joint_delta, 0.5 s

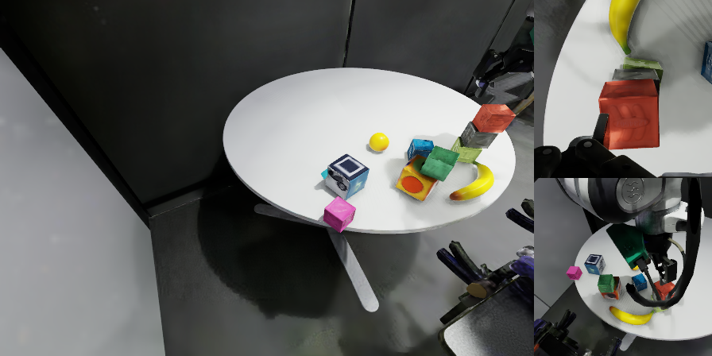R joints -7 15 -15 -134 7 149 13, 480 -200 204, 0 0 -100, 64 77 0, 88. Camera 217 516 524, 66 -24 -71, -42 -90 -8

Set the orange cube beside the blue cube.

R481501494494498505468499
